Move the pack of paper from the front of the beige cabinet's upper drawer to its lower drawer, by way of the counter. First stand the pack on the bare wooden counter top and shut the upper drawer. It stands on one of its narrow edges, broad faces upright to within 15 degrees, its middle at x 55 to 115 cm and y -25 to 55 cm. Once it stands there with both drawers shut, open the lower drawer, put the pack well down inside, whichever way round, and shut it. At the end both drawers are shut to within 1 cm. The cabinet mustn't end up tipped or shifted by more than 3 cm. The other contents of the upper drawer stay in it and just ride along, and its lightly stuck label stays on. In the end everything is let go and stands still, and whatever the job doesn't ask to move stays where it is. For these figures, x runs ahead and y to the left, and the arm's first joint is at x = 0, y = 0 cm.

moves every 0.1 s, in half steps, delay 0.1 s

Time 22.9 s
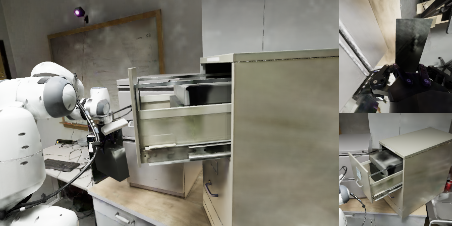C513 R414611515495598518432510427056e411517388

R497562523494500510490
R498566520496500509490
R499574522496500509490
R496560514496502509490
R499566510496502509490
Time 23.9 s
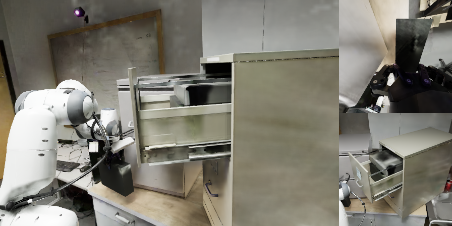C513 R416640525492599515435506425056e414527407

R499554498497504506490
R497552495497504506490
R496546493497504506490
R496538489497504506490
R496534486497504506490
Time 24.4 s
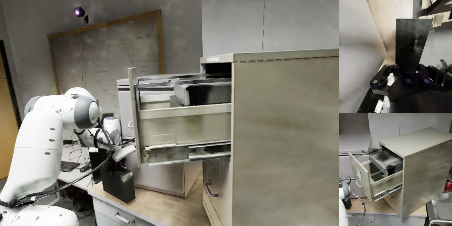C513 R416652527492598515435506424056e416532413

R494518482497506506490
R493510481497506506490
R491510480497506506490
R491510480497506506490
R491506477497506506532
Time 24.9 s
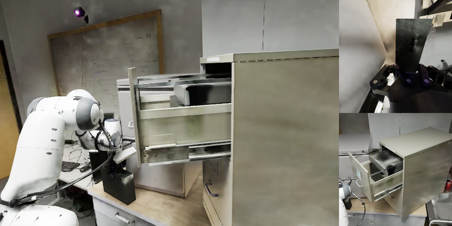C513 R417654528492598516435506424056e416533415

R491504477497506506532
R491504477497506506532
R490508471494504506525
R490500462491504505516
R488490456490504506508
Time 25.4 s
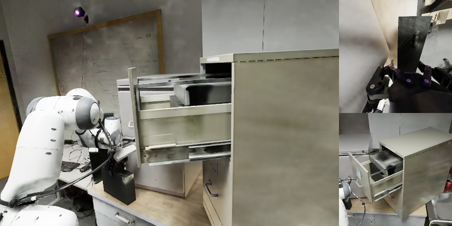C513 R417651531491598519434509425084e416532414

R489462453487504505500
R490436446485504506500
R492418442485504506500
R495412438485504506500
R494434437483504507500
